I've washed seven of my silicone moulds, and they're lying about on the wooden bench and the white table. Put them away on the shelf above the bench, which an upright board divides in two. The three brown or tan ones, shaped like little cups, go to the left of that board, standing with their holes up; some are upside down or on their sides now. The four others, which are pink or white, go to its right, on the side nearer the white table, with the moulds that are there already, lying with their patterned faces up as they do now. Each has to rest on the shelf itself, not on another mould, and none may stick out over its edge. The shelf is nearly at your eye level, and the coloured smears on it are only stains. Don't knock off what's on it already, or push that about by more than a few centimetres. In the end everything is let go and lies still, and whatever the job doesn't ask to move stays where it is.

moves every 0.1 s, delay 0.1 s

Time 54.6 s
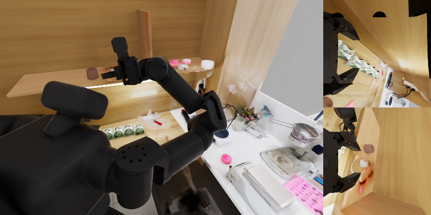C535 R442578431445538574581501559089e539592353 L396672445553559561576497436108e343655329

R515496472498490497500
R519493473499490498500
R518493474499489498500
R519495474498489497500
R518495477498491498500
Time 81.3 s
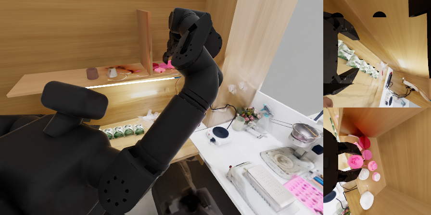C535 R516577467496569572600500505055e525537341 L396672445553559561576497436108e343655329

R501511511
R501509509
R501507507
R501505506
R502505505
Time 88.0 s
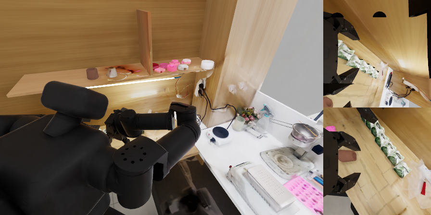C535 R434683399482597516594522474089e525602363 L396672445553559561576497436108e343655329

R471504463492497500500e479517506
R487501485497499500500e490507503
R496500496
hold
hold
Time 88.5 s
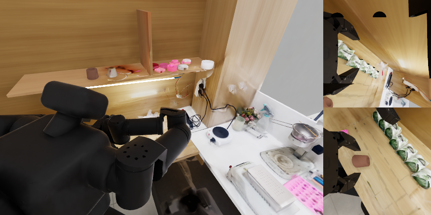C535 R424684386482598506595519474089e517609366 L396672445553559561576497436108e343655329

hold
R495511500499498500505
R492520501499497500505
R496518501
R498516500
R497516501
R498516500
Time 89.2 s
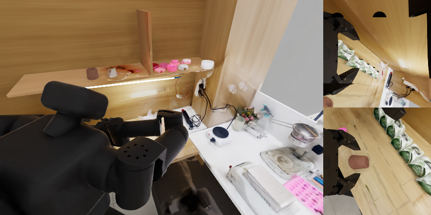C535 R421692386481598505595520476093e514611366 L396672445553559561576497436108e343655329

R498512500
R499510500
R499509500e499510497
R499509500e499511496
R498508500
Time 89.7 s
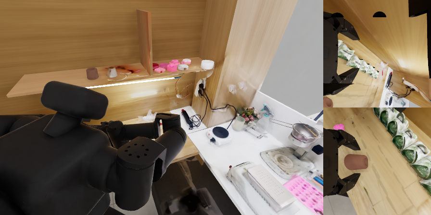C535 R421697386481598505595519477093e512614365 L396672445553559561576497436108e343655329

R499507501
R499506501
R500504500500499500460
R500502500500499500460
R501501501500500500460
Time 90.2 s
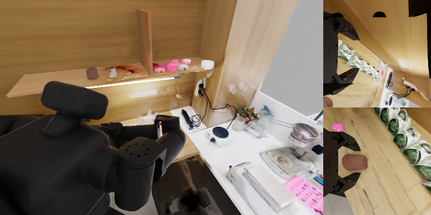C535 R420698386481598504595520477080e512616365 L396672445553559561576497436108e343655329

R501501501500500500460
R501501501500500500460
R501501501500500500460
R501501501500500500460
R501501501500500500460
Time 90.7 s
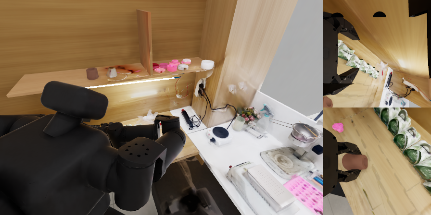C535 R420699386481598504595520477055e512615365 L396672445553559561576497436108e343655329

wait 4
R501484501501501500490
R501467501502501501490
R503449506505499503490
R509443510508499503490
R521447518512497503490
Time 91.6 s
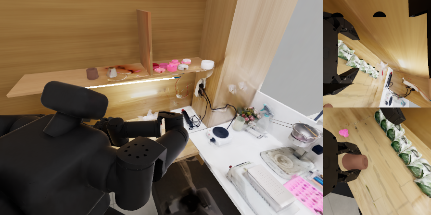C535 R422682387479597509595522478055e519609364 L396672445553559561576497436108e343655329

R530453523515495503490
R539459529517495503490e545463480
R540461529518495503490e546465473
R544463530518495502490
R542464528517494503490
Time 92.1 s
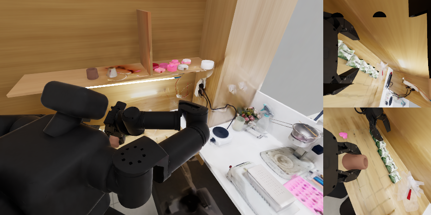C535 R439663400471590533595532496055e537595353 L396672445553559561576497436108e343655329

R543462530517495503490
R542461529518495502490
R539457527519495502490
R536455526519496502490
R532450525520496502490
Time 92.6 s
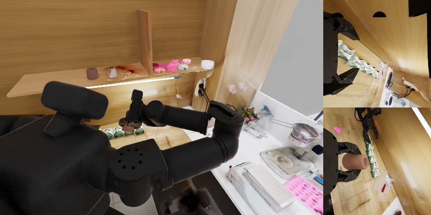C535 R458644414462574556592534517055e553587333 L396672445553559561576497436108e343655329

R529448522520496501490
R524445520520497501490
R520443518520497501490
R514441514520498500490
R511439513521499500490
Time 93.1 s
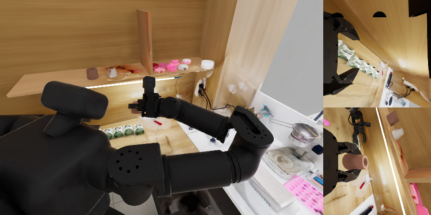C535 R469617424457550575590526534055e559583317 L396672445553559561576497436108e343655329

R504437510521498500490
R502438508520499499490
R499436506520499499490
R498437505520499499490
R495438510520499499490
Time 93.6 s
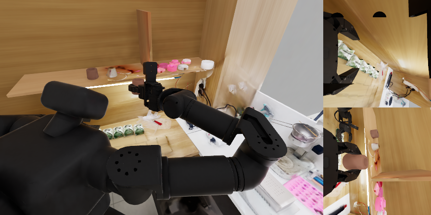C535 R470590428456525586590513542055e560581313 L396672445553559561576497436108e343655329

R493440514519499500490
R488458522514499500490
R485476528509499500490
R483487531506499500490
R491494520
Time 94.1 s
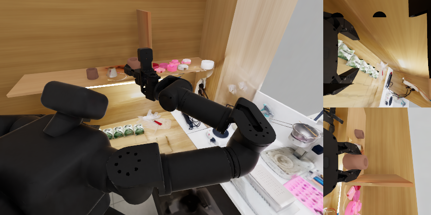C535 R464568440454502589589500546055e557579323 L396672445553559561576497436108e343655329

R490501520
R487504527
R484507531
R489505522
R492507516
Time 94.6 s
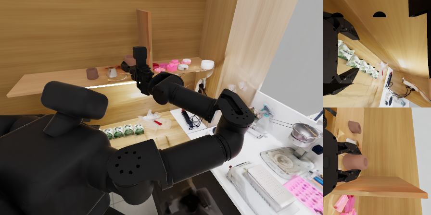C535 R459570450454502589589500546055e552580335 L396672445553559561576497436108e343655329

R494510514
R494512513
R495509510
R496506508
R497504507
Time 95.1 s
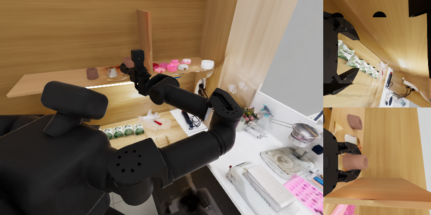C535 R456575457454502589589500546055e549582341 L396672445553559561576497436108e343655329

R497504506
R497503505
R498503504
R498503505
R498502504
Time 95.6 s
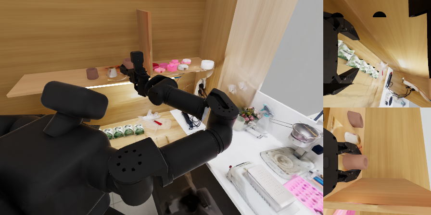C535 R454577460454502589589500546055e548583343 L396672445553559561576497436108e343655329

R499500502
hold
R500498500
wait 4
R500499500500500500531
R500499500500500500531
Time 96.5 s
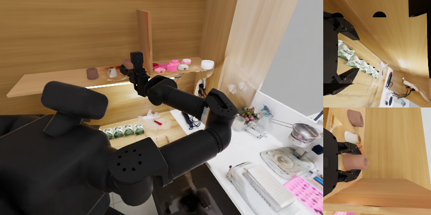C535 R454578460454502589589500546056e547583344 L396672445553559561576497436108e343655329

R500500500500500500529
R500500500500500500514
hold
hold
hold
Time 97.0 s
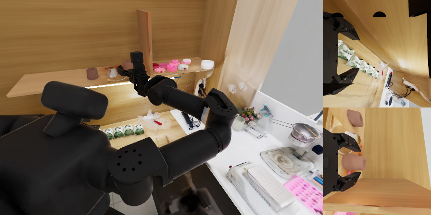C535 R454577460454501589589500546085e548583343 L396672445553559561576497436108e343655329

hold
R506497487
R513495474
R518492468
R518492468
R517492469
R516493468499494498500
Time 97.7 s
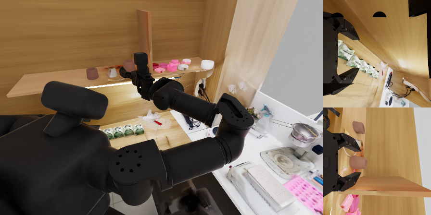C535 R461575447454501589589501546085e554582332 L396672445553559561576497436108e343655329

R515494466498488496500
R515493479499493497500
R512495483499491496500
R508498477498485495500
R518494478498486495500
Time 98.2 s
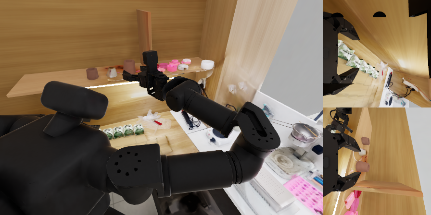C535 R464574433437508577577497563085e559580316 L396672445553559561576497436108e343655329

R516494478497485495500
R515494479498485495500
R515494479498486495500
R514496481498487495500
R513495484498489496500
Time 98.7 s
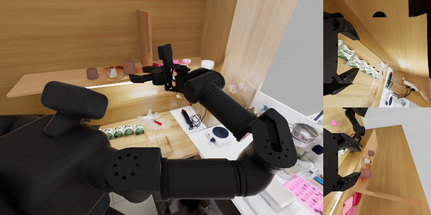C535 R470572419417519553553495585085e560578307 L396672445553559561576497436108e343655329

R510497488498491497500
R507497494500496498500
R505498495500496499500
R503499492499495499500
R505499494499496498500
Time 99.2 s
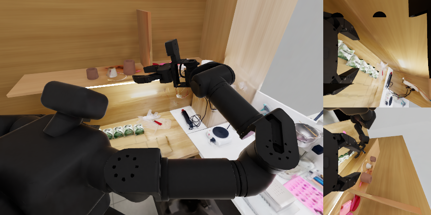C535 R473571415413523543543495590085e560577307 L396672445553559561576497436108e343655329

R503499494499496498500
R503498495500496499500
R503498495500496499500
R503499495499496499500
R502499497
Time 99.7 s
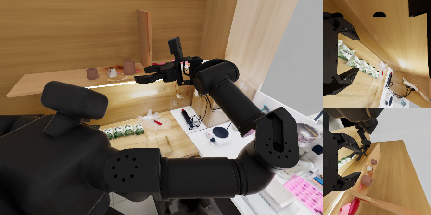C535 R474571411410526535535495594085e560576307 L396672445553559561576497436108e343655329

hold
hold
hold
R499505502500500499500e500501502
R496520507498500497500e500503508
R491541513495499495500e499507516
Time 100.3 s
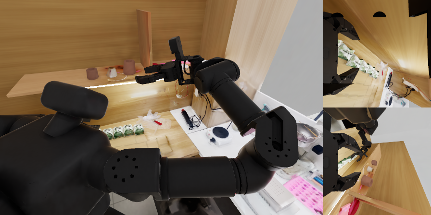C535 R474572412410527534534495594085e560576309 L396672445553559561576497436108e343655329

R486563517493498494500e498512524
R480581518491498493500e496519530
R473598515490497491500e494527535
R464609507490494491500e490535538
R455615496490492492500e486543538
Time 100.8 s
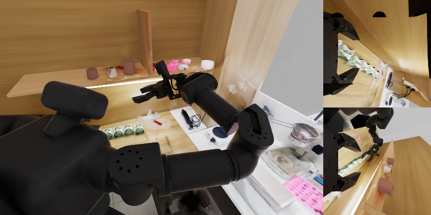C535 R465608420414544527531500595085e557585322 L396672445553559561576497436108e343655329

R447619484491491493500e481551536
R438616472492490494500e476558531
R429609459493489496500e470564525
R421596449495488499500e465568517
R415582440497488502500e460569508
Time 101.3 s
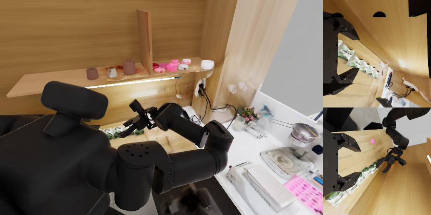C535 R437664411418557509515506599085e546611337 L396672445553559561576497436108e343655329

R412565435499490504500e456567499
R411548433500491506500e453562491
R412530433500492508500e452556486
R418515438501494509500e453548481
R427503446501496510500e456540478
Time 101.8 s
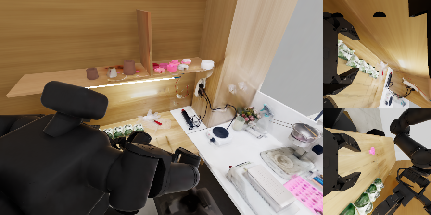C535 R394689382414551498499503600085e524641336 L396672445553559561576497436108e343655329

R437495454501498509500e461532478
R450491464501499507500e467524481
R463490472500499506500e475516485
R478492483500500504500e485509490
R491497491e494504495
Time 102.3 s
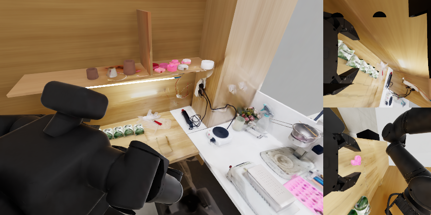C535 R368686365408539497497500600085e508654328 L396672445553559561576497436108e343655329

R497500496
R498500497
R499500497
R499501497
R499501498
hold
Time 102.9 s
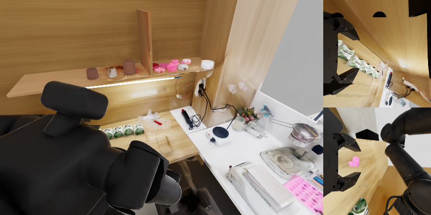C535 R367686364408539497497500600085e506655327 L396672445553559561576497436108e343655329

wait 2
R494508499
R488515499
R490513498
R491510499
R491510500
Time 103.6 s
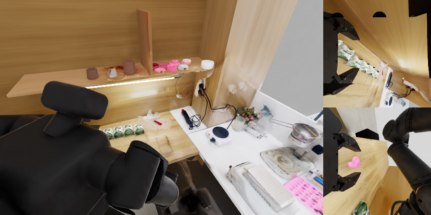C535 R364691364408539497497500600085e503656327 L396672445553559561576497436108e343655329

R491511499
R493509499
R494506499
R495505499
R495505500
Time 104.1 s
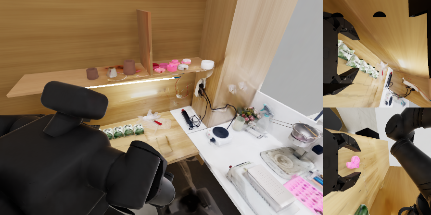C535 R360695363408539497497500600085e499657327 L396672445553559561576497436108e343655329

R495506500
R495505500
R497503500
R499501500500499501460
R500500500500499501460
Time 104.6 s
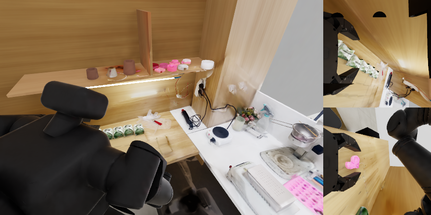C535 R358697363408538497496500600080e497657327 L396672445553559561576497436108e343655329

R500501500499500500460
R500500500500500500460
R500500500500500500460
R500500500500500500460
R500500500500500500460
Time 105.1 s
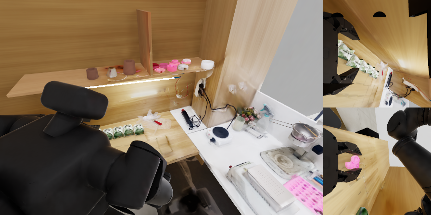C535 R358697363408538496496500600056e497657327 L396672445553559561576497436108e343655329

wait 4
R500483500500501499490
R500466500501502498490
R511452508502505499490
R523451515502508499490
R530467519501509499490
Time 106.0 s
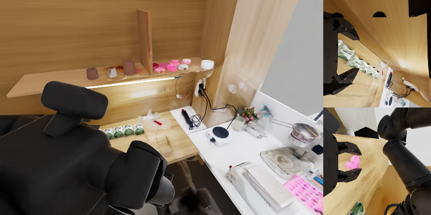C535 R361684364409541501501500600056e500656328 L396672445553559561576497436108e343655329

R531481519501508500490
R534492520500508499490
R523494513499505499490
R523494514500505499490
R528493516500507499490
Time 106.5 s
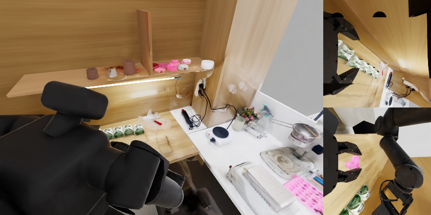C535 R375676373410543513514500599056e510655324 L396672445553559561576497436108e343655329

R534494520500508499490
R523495513500505500490
R523496514500505499490
R528494515499507499490
R534493520500508499490
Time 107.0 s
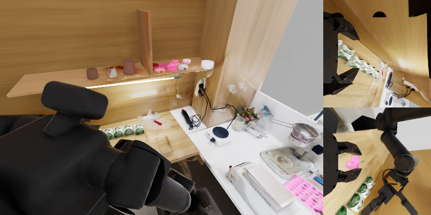C535 R389674380413544522525500597056e518653320 L396672445553559561576497436108e343655329

R524495513500505499490
R524495514500506499490
R528493516499507499490
R534494519499508499490
R523495514500505499490
